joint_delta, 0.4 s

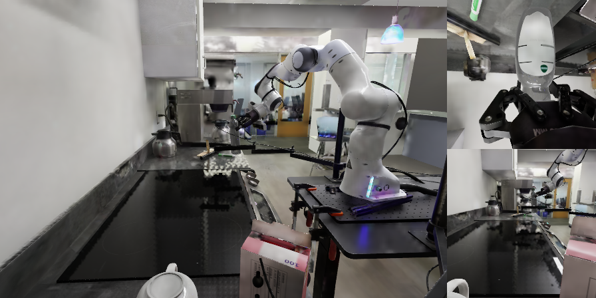R joints -64 42 -7 -88 72 104 -128, 442 -566 217, 82 32 -47, -35 94 2, 67. Camera 563 832 442, -4 -97 -24, -100 4 0

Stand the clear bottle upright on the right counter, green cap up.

R469622531599541480462460
